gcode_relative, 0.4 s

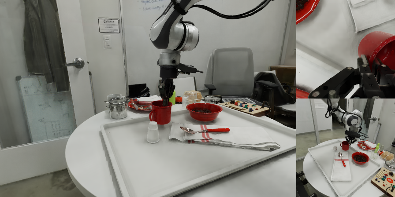R 705 89 100, -6 15 -99, -50 85 16, 7. Camera 129 483 311, 85 -46 -26, -48 -88 -3

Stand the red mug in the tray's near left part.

G91 G1 X-0.1 Y-0.4 Z-0.2 A0.0 B0.0 C0.0 S0.0
